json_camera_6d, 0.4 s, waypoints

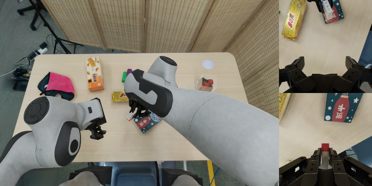R -27 100 739, -39 65 65, 67 69 -28, 17. L -169 128 660, 22 27 94, 35 87 -34, 85. Camera 879, 0 -37 -93
{"right": {"position": [-0.027, 0.100, 0.739], "rotation": [0.629, -0.324, 0.707, 0.671, 0.686, -0.283], "gripper": 0.017}, "left": {"position": [-0.169, 0.128, 0.660], "rotation": [0.909, -0.404, -0.102, 0.351, 0.874, -0.335], "gripper": 0.085}}

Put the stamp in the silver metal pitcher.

{"right": {"position": [-0.017, 0.095, 0.729], "rotation": [0.716, -0.205, 0.667, 0.523, 0.791, -0.317], "gripper": 0.000}, "left": {"position": [-0.099, 0.113, 0.658], "rotation": [0.833, -0.543, -0.110, 0.487, 0.812, -0.321], "gripper": 0.041}}
